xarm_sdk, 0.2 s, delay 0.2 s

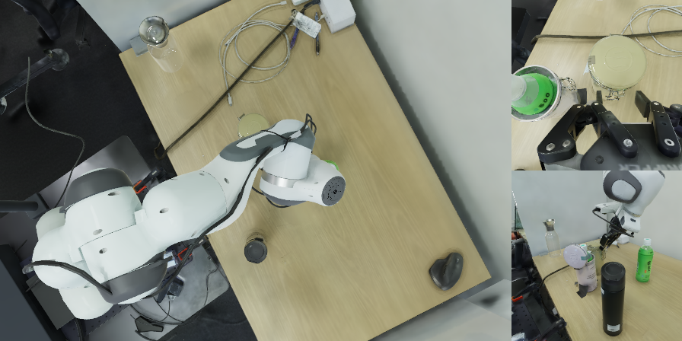R 522 -9 165, -8 57 -82, 99 15 0, 53. Camera 399 -127 1361, 4 6 -100, 81 -58 0
arm.set_servo_cartesian([521.8, -9.1, 165.4, -180.0, -35.1, 98.3])
arm.set_gripper_position(513)

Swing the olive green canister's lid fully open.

arm.set_servo_cartesian([521.8, -10.7, 165.1, -180.0, -35.0, 98.2])
arm.set_gripper_position(517)
